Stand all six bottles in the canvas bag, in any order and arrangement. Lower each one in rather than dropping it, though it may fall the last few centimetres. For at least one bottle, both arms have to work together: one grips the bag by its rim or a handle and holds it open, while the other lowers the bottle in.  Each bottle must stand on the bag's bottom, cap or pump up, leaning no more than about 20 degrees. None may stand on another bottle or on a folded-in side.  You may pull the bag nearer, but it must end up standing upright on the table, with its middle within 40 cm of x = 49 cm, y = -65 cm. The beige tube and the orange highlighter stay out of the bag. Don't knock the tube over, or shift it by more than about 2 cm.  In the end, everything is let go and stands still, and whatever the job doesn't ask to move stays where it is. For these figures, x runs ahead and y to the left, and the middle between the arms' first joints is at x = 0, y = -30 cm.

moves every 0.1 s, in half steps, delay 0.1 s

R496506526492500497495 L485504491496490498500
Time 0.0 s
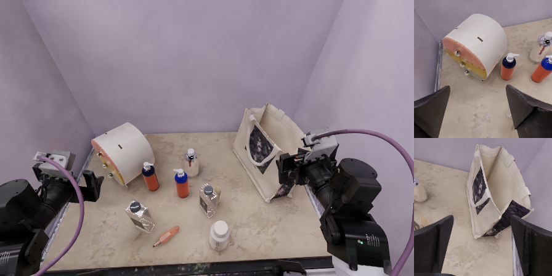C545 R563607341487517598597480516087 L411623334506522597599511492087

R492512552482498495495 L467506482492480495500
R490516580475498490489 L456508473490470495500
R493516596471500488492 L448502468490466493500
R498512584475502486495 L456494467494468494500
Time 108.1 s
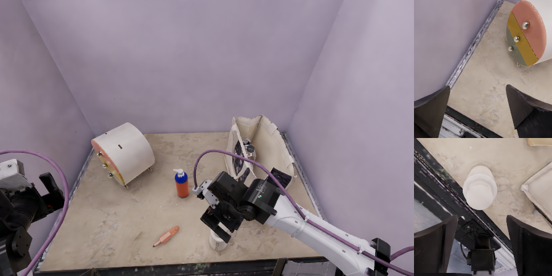C545 R516661311470593521557500582075 L384628317454542578586500551087

hold
hold
R496520502
R490542503
R484562505
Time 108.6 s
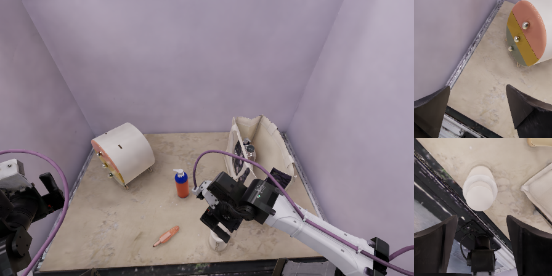C545 R516664311471594520557500582075 L384628317454542578586500551087

R475566508
R473554514504502504500
R473542516506504506500
R479522517506504506493
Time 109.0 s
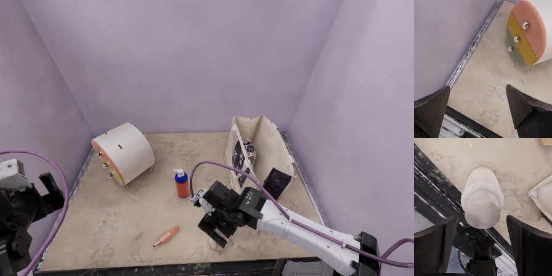C545 R514675311472594519555500583075 L384628317454542578586500551087

R485506513504504506493
R491498509504504504495
R496498506
R500498506
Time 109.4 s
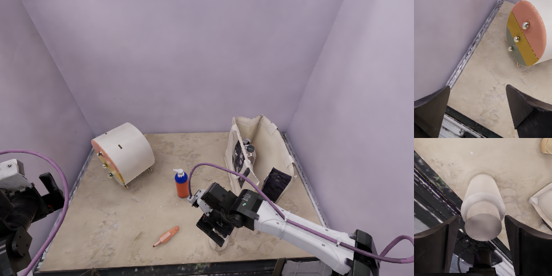C545 R512676312470593520555500583069 L384628317454542578586500551087

R500498504
R500498502500504500492
R502498502500504500492
R502498502500504500494
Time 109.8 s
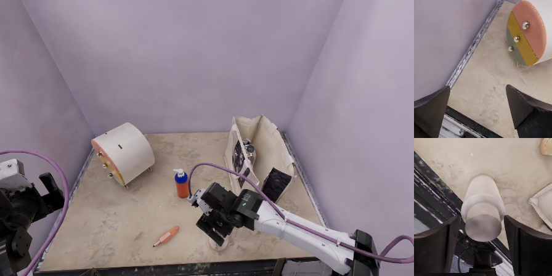C545 R512676312470593520556500583062 L384628317454542578586500551087

hold
hold
hold
R502498502500502500493
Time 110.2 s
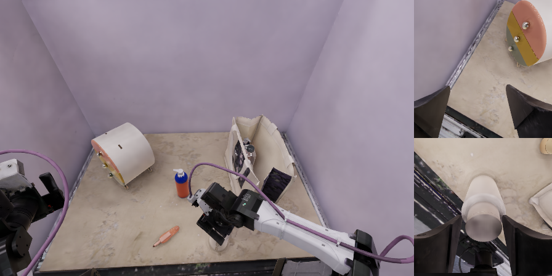C545 R512676312470593520556500583062 L384628317454542578586500551087

R502498502500500500493
R502498502500500500495
hold
hold
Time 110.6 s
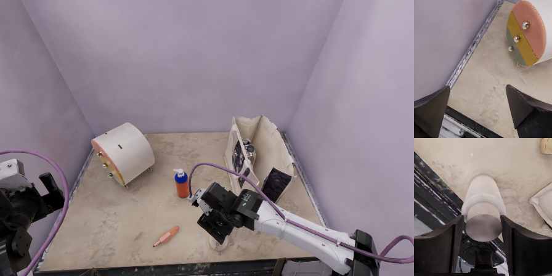C545 R512676312470593520557500582055 L384628317454542578586500551087

hold
R500500500500500500460
R500498500502500500460
R500500500500500500460
R498500498500498500460
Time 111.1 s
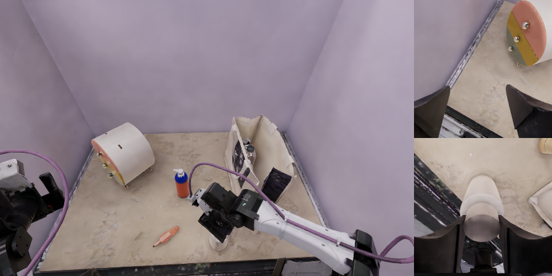C545 R512676312470593521557500582046 L384628317454542578586500551087

R498500500500500500460
R494480500500498502490
R492462503502500504490
R491434507504500506490
R489406511505502510490
